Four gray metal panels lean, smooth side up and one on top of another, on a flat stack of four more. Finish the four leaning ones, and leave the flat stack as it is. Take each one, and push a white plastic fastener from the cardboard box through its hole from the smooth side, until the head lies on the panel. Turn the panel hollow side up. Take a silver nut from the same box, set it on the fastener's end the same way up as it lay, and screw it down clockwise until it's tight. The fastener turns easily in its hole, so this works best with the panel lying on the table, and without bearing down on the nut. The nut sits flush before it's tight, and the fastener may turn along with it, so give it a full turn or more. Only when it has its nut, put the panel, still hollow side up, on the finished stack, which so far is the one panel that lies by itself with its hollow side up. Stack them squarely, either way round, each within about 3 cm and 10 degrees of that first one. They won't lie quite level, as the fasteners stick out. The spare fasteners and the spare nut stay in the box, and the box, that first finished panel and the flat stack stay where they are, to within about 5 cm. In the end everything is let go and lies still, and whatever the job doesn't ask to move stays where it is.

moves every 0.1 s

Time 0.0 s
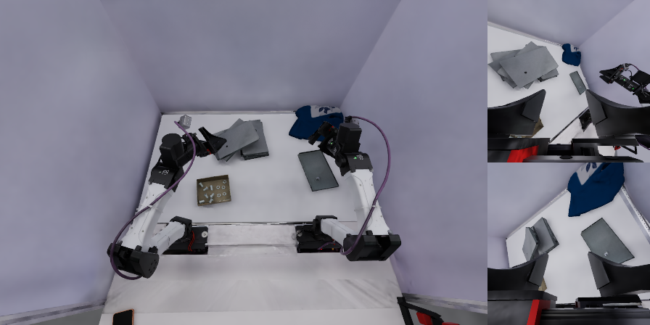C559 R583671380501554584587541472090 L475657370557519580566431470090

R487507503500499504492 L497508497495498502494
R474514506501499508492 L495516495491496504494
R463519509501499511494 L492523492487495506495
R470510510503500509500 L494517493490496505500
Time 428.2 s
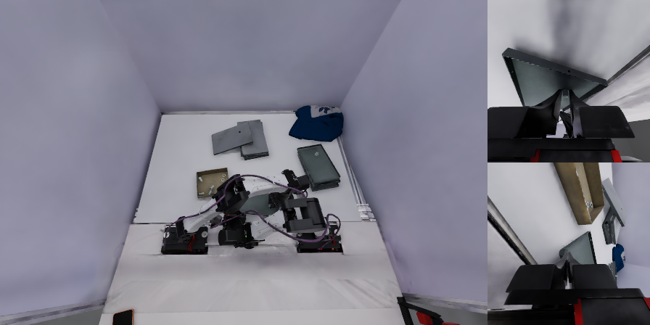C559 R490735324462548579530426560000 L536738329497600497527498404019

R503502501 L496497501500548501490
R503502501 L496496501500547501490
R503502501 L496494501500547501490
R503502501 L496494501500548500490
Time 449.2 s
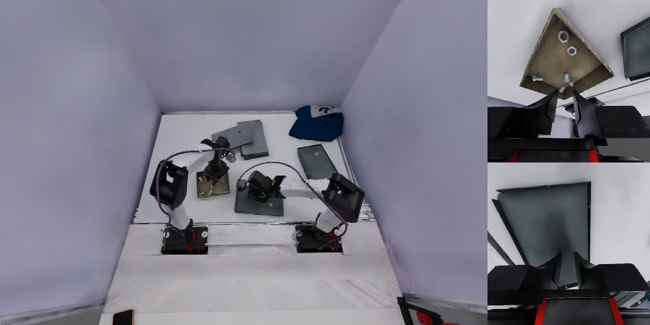C559 R520736342465591521517484597029 L461727356498600498579500438034

R489471532492490512500 L497506496500493499500
R485474527497491511500 L499503496500496499500
R487481524498491509505 L499504496500497499500
R488485522499491508505 L499504496
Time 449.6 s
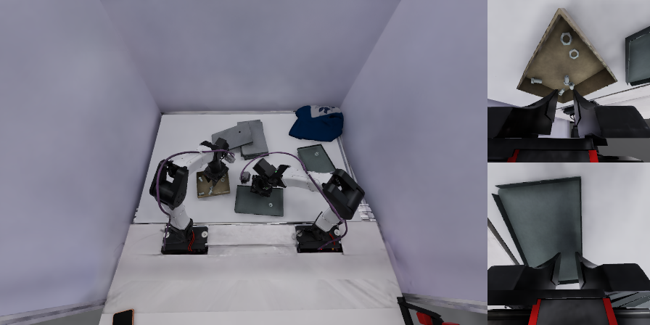C559 R522734346461592507514499599034 L461729356498600499580501440034

R488484526500492509500 L498505496
R488483529502494509500 L498504496
R485482526504495509500 L498502495
R482481523506495509500 L498503495
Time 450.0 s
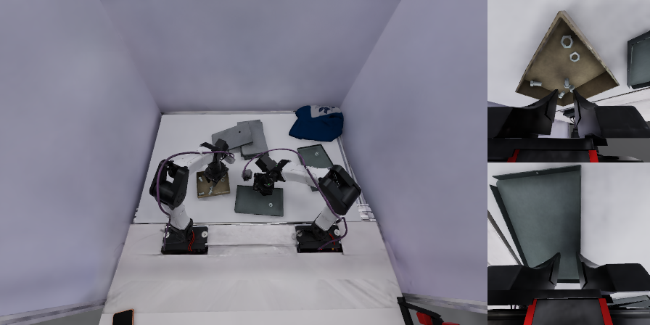C559 R524736347461592498512507599036 L461731356499600500581501441034

R481480523508496509500 L498505494498498500500
R481480524509496509500 L498507494497498500500
R481480525510497509500 L498509494497498500500
R481480526511498508500 L498506494497498500500
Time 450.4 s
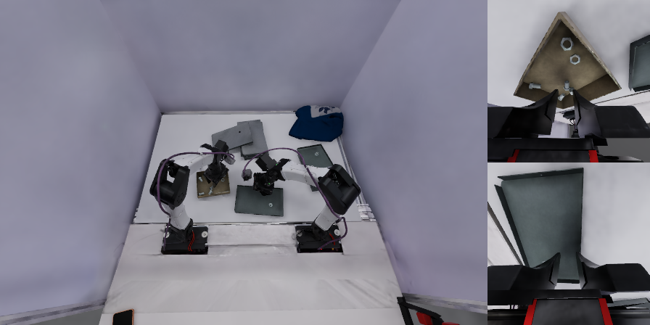C559 R523734348459591497510508599036 L461733356499600501581501441034

R482482523510498508500 L498503494497498500500
R487487517508499506500 L498500494497498500500
R492492511505499504500 L498499494497498500500
R496495506503500502500 L498499494497498500500
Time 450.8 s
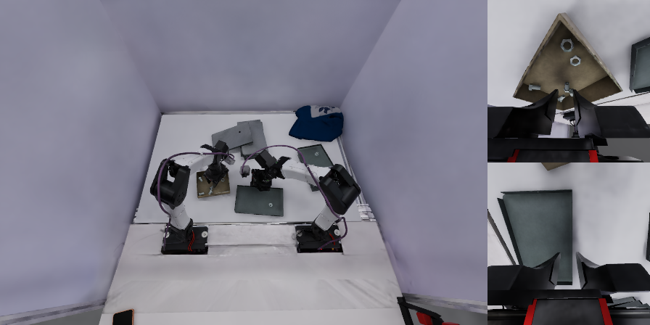C559 R520732352455589502508502600036 L461734356499600501581501441034

R497496504 L498499493497498500500
R499497502 L498499493497499501500
L498499494497499501500
L498499494
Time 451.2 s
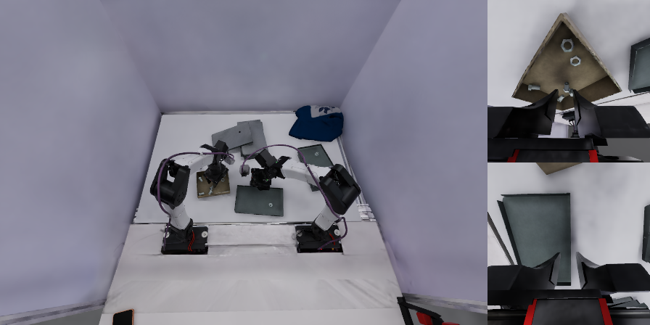C559 R519731353454589503508501600036 L461734356500600500581500442034

L499499495
L499500497
hold
hold
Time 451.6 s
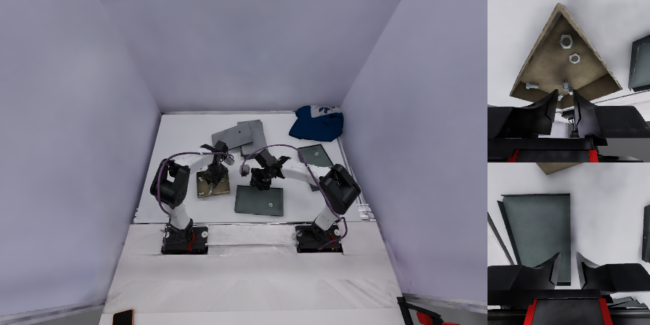C559 R519731353454589503508501600036 L460734355499600499582500442034

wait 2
R502504502499501499500 L500505500
R503508505498502498500 L500510500500502500500
R503513504497502497500 L500515500
R502518502496502496500 L501518501
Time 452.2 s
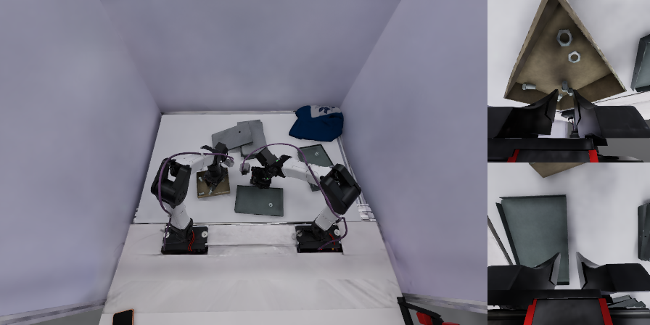C559 R519730355453588504509500600036 L460736353498600496582499442034

R502524499494501494500 L502513504
R502527498494500494500 L503507506503501498500
R502522498495500495494 L503503507504501498500
R503516497496500496494 L503501507504501498500
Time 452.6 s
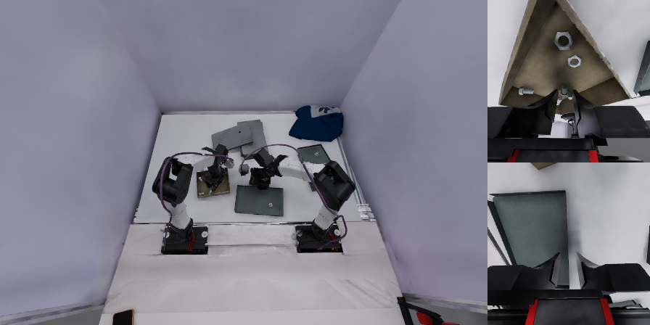C559 R519735355457590501509504600033 L460739353498600495582499442034

R502512498497500497495 L503501506503501499500
R502510498498501497500 L503500506503501499500
R502511498498501497500 L502500505503501499500
R503512497497500497500 L501500504
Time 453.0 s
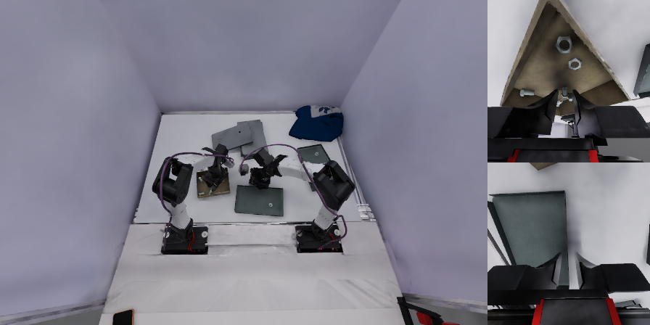C559 R519735355457590500509504599030 L460739354499600497582500442034

R503511497498500497500 L501500502
R502507498
R501502499
hold
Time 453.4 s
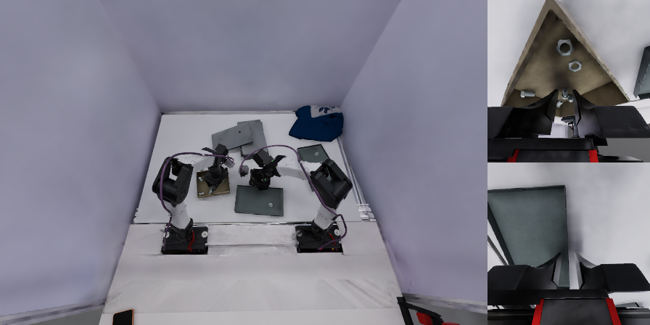C559 R520737355459591499509505599030 L460739354499600498582500442034

R500500499500500500484 L499498500
R500500499500500500484
R500500499500500500489
hold
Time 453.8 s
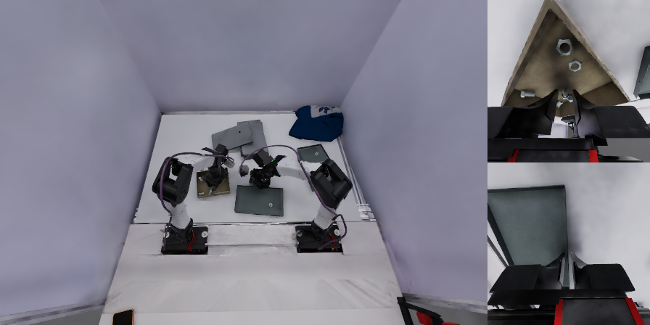C559 R520737355459591499510505599014 L460739354499600498582500442034

hold
hold
hold
hold
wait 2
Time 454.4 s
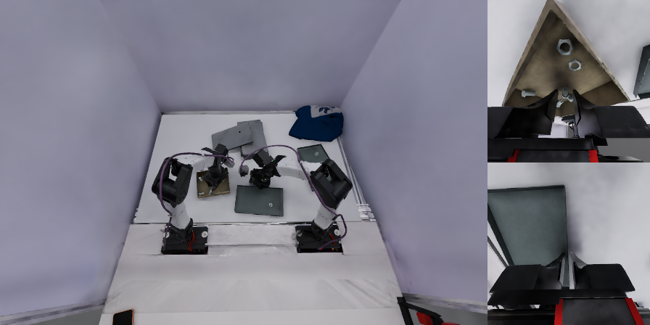C559 R520737355459591499510505599014 L460739354499600499581500442034

R501500500500501500486
R501500500500500500486
R501500500500500500492
hold
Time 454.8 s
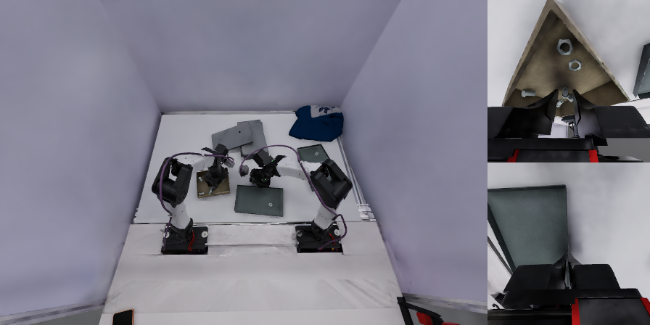C559 R520737355459591499510505599002 L460739354499600499581500442034

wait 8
R500499499
R500497499
R500488499
R500479499
R500469499
R500458500
R500453502
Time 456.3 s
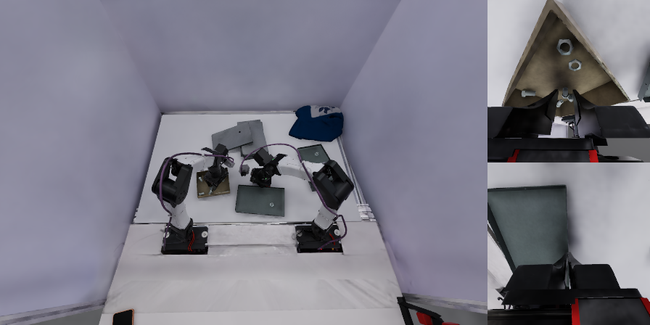C559 R521733354461592499510506599002 L460739354499600499581500442034

R502452502
R511460498502501500499
R519468496
R529475496503502497499
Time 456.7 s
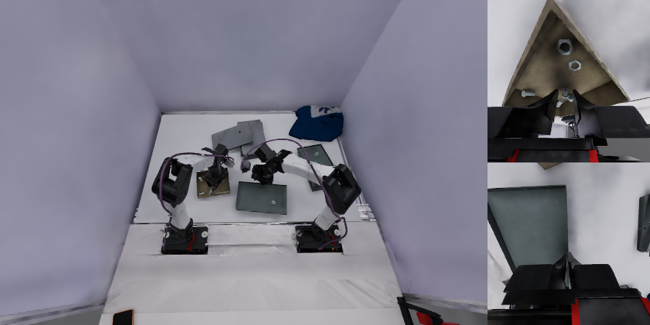C559 R523724354460592501511503599002 L460739354499600499581500442034

R535480497504502497499
R543492494505502495499
R548502491504502494499
R548508491504502493499
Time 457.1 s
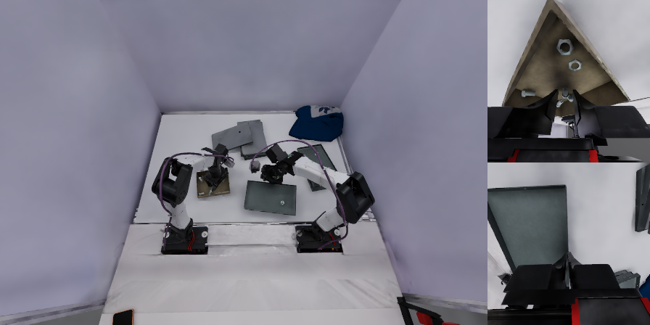C559 R535722353464593507514498599002 L460739354499600499581500442034

R533504495498513496499
R516499500493524500499
R504495502489535504499
R500495501486542505499
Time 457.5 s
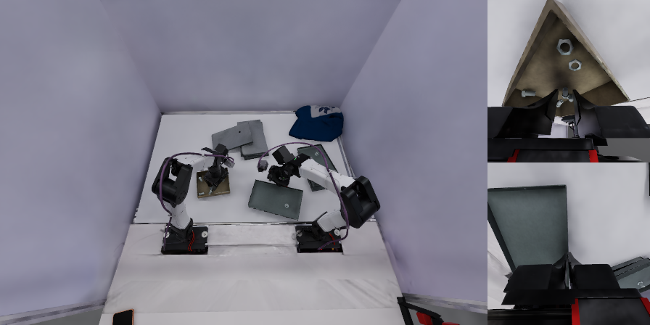C559 R542724352467594510533502594002 L460739354499600499581500442034

R498495501484545506499
R496495502483547507499
R495494503482548507499
R493493504482548508499
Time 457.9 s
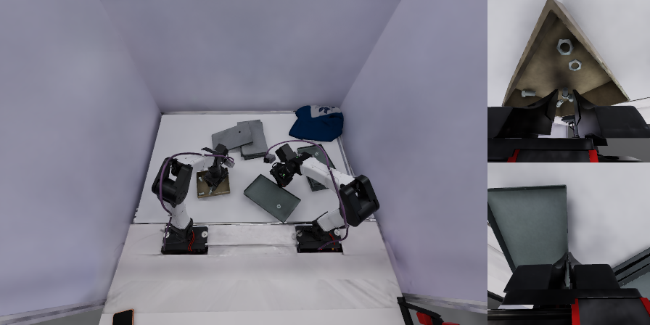C559 R544725351469594510569515571002 L460739354499600499581500442034

R492492504483548508499
R491491504483548509499
R504485507489536507499
R518481509494523505499
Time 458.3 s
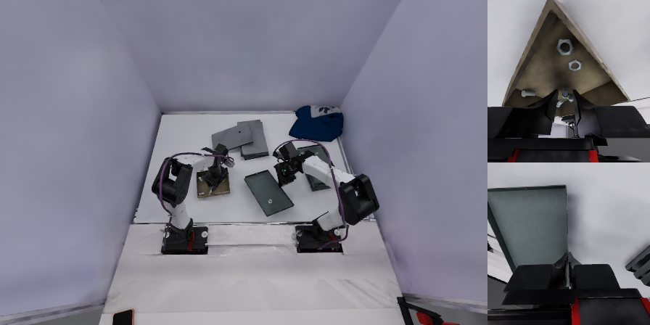C559 R546725352470595512590524536002 L460739354499600499581500442034

R530476510498513503499
R521477506500506503499
R522473506502501502499
R524472507503499502499
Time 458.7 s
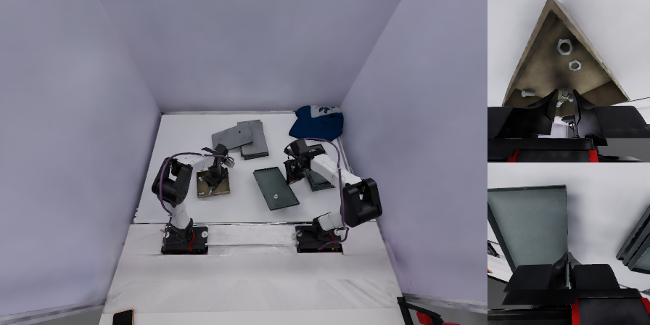C559 R556722354473595514594523525002 L460739354499600499581500442034

R532470509504498501499
R525474508504499502499
R525473507504497502499
R526474506504496501499
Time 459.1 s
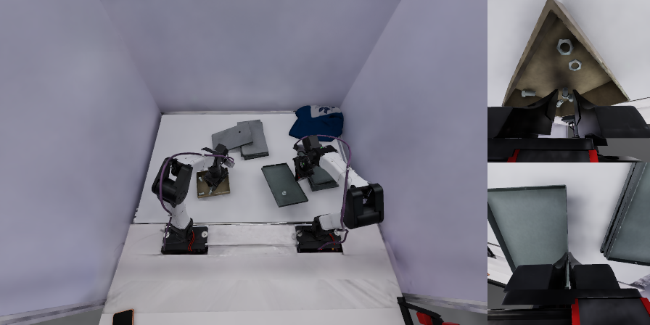C559 R566718357475595517595520524002 L460739354499600499581500442034

R533471508504497501499
R525475507504498501499
R525474506504497501499
R526474505504496501499
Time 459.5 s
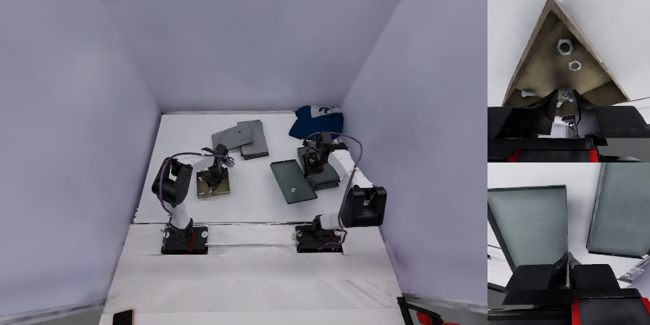C559 R577714360478596520596517523002 L460739354499600499581500442034

R533472506504497501499
R526475506504497501499
R524476506504496501499
R524478505503496501499
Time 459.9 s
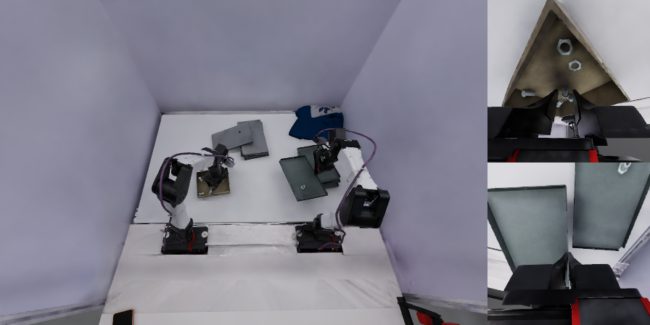C559 R587709362481595524597513522002 L460739354499600499581500442034

R532476507503497501499
R525480506502498502499
R524482506502497502499
R524482506501496502499
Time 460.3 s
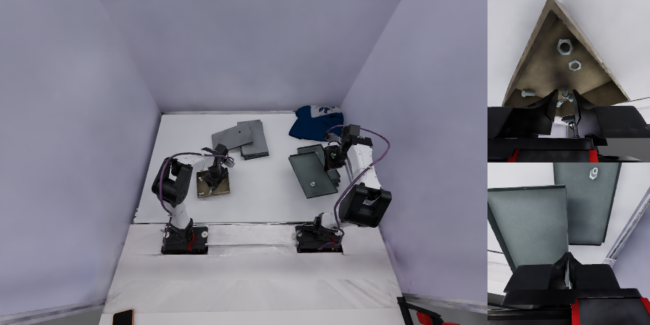C559 R598705364484595527597510521002 L460739354499600499581500442034

R531478507502497502499
R525481507502498502499
R524484509503497502499
R524486511503497502499
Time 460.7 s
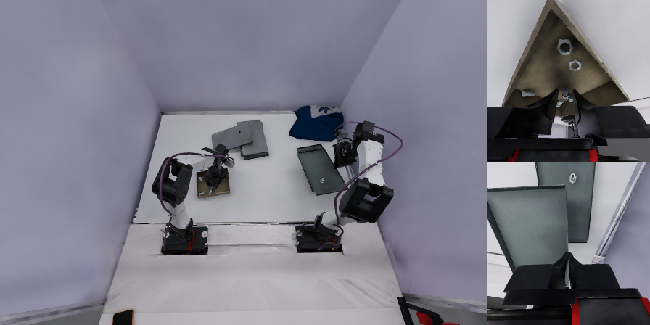C559 R609701367487595530598507521002 L460739354499600499581500442034

R523487512503497502499
R526491519504499501499
R523496525505498500499
R518505533506499500499
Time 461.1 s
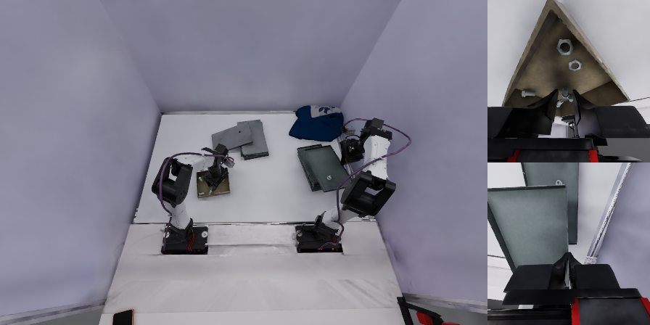C559 R617701371489594531598505520002 L460739354499600499581500442034

R516512540507499499499
R510516542508500498499
R504516540508500498499
R501514535507501498499
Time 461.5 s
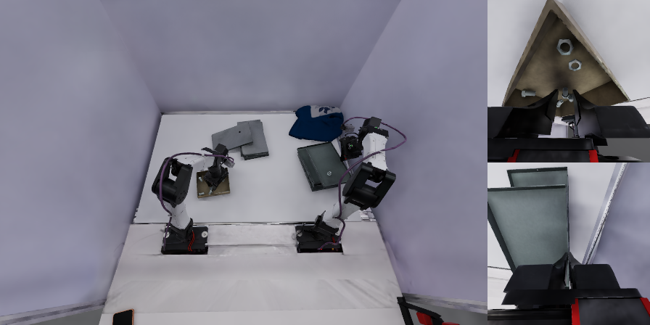C559 R621707380491593535598502521002 L460739354499600499581500442034

R496513529506501499499
R496511520503502500499
R497511514
R498510512
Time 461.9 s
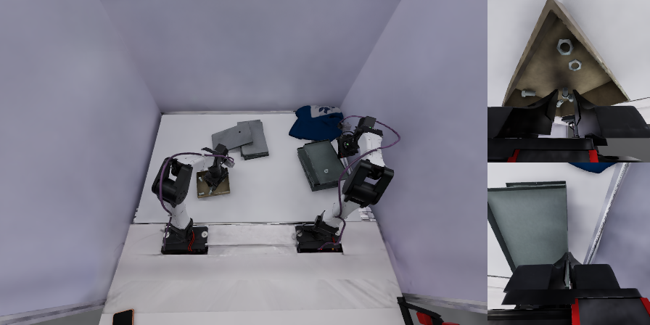C559 R620710385492592538598500521002 L460739354499600499581500442034

R498511511
R497511510
R496511510
R496510509
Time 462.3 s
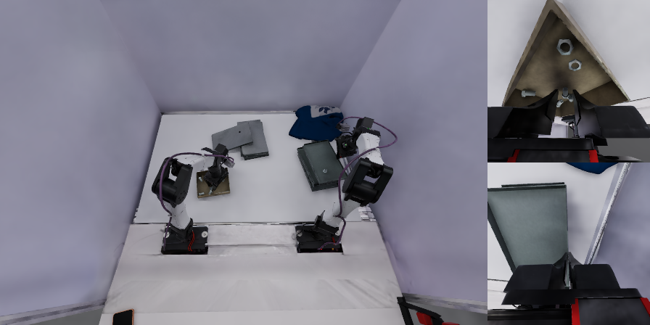C559 R620713387492592538598500520002 L460739354499600499581500442034

R496510509
R497508508
R497506507
R497503506
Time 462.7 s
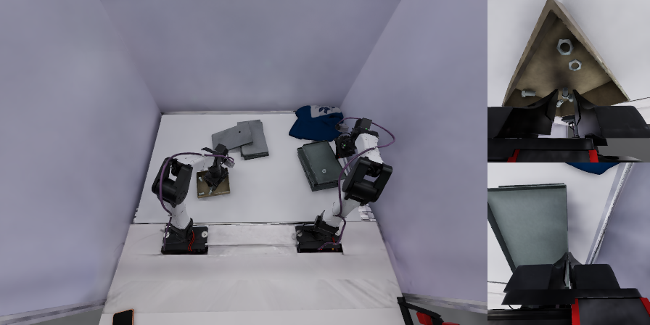C559 R620715387492592539598500520002 L460739354499600499581500442034

R496502506
R496502505
R496502505
R497501504
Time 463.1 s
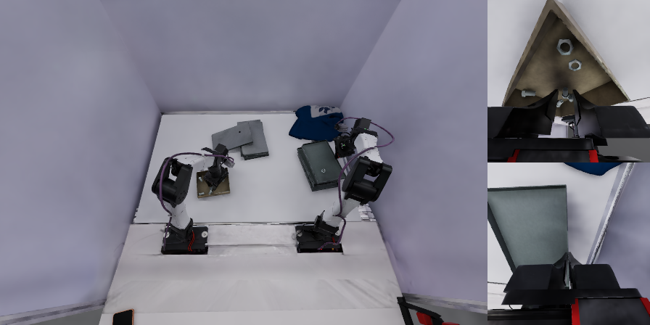C559 R620716388492592538598500520002 L460739354499600499581500442034

R498500503
R499498503
R500497503
R500497502
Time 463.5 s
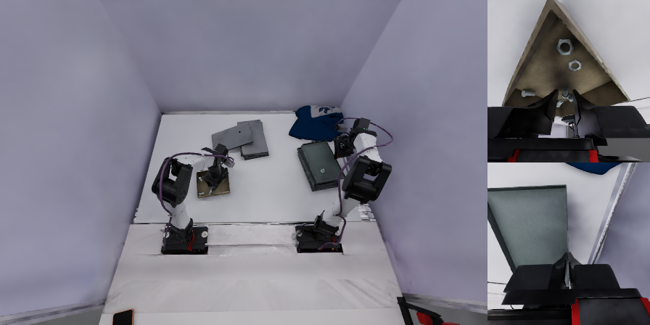C559 R619716388492592538598501519002 L460739354499600499581500442034

R500497502
R500497502
R500497502
R500497502
R500497502
R500497502
R500497502
R500498501
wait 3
R499505498 L500500501
R499510496498500502499 L500501502
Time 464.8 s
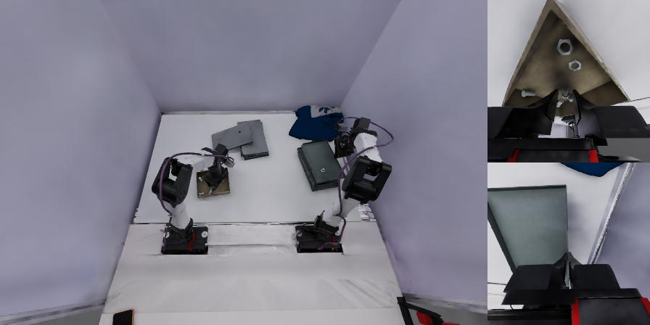C559 R619716389492592539598500519002 L460739354499600499581500442034

R498514494497499502499 L501501502500500500494
R497519492496499503499 L501501502500501500494
R497523491495499503499 L501501501500501500468
R498526491496500502499 L501500501500500500471
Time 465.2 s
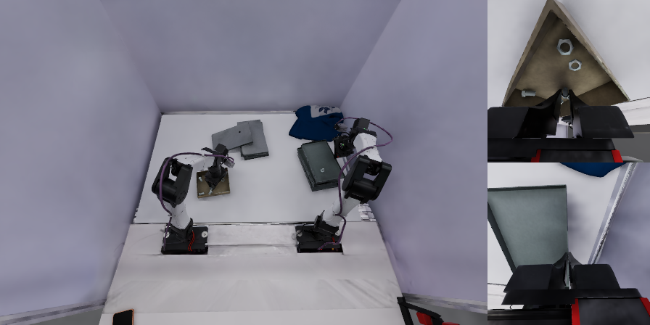C559 R619717389491592538598501519002 L460739354499600499581500442014

R498527491496500502499 L500501501499500500482
R498525492497500502499 L500501501499500500490
R499521493497500501499 L500500502500500500490
R499518494 L501501502500501500490
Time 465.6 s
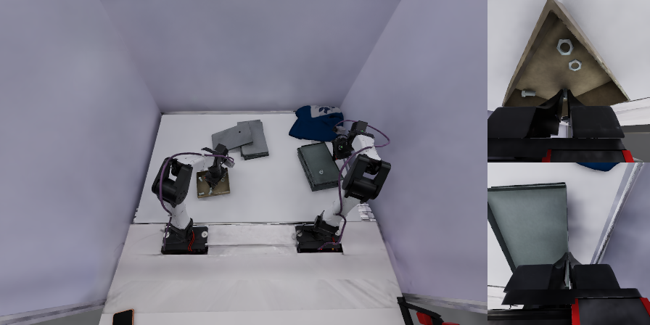C559 R619721389491592538598502519002 L460739354499600499581500442011

R499515493497500501514 L502495501
R499513492497500502505 L502489500
R499511492497500502515 L501490500500523500490
R500510490496500501508 L500492499500545500490
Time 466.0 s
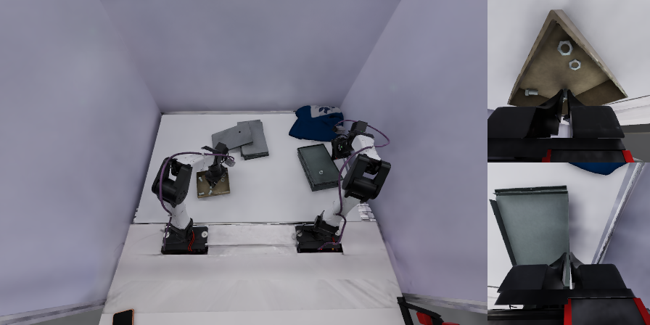C559 R618721390490592539598503520012 L460737355499600499577500436011

R501505489496500500510 L500495498500564500490
R501500488495500500500 L501495497500575500490
R502486486495500500500 L500496497500580500490
R503472485496500500500 L497498495500582501490
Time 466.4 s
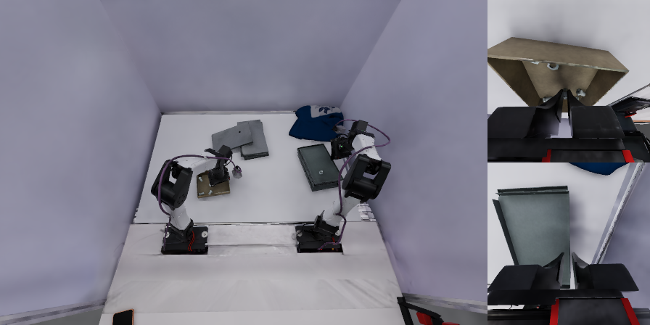C559 R618719390489592538598503520018 L461736356499600499522499402011

R503476485496500500500 L497499496500583501490
R501486484496500500500 L498499497500584501490
R500497482495500500500 L502502497500562500490
R501502483495500499500 L504505496500540500490
